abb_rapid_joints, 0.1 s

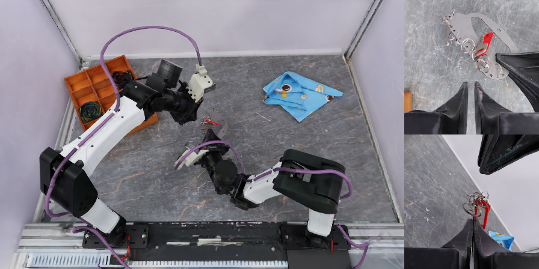R joints 66 105 35 73 44 -54, 286 15 156, 92 38 4, 21 -59 78, 2. L joints -32 91 83 -44 18 21, 318 60 207, 34 -58 -74, -86 -50 0, 7. Camera -164 2 955, 49 4 -87, 1 -100 -4
T_ROB_R: MoveAbsJ [66.4,105.4,35.4,73.0,44.3,-53.9], vmax, fine, tool0;
T_ROB_R: g_MoveTo 1.8;
T_ROB_L: MoveAbsJ [-32.0,90.6,83.4,-43.8,18.3,21.5], vmax, fine, tool0;
T_ROB_L: g_MoveTo 6.6;

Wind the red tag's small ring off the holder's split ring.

T_ROB_R: MoveAbsJ [66.8,106.6,37.2,62.0,44.9,-58.3], vmax, fine, tool0;
T_ROB_R: g_MoveTo 0.0;
T_ROB_L: MoveAbsJ [-34.3,92.3,84.0,-43.7,16.1,19.6], vmax, fine, tool0;
T_ROB_L: g_MoveTo 6.7;
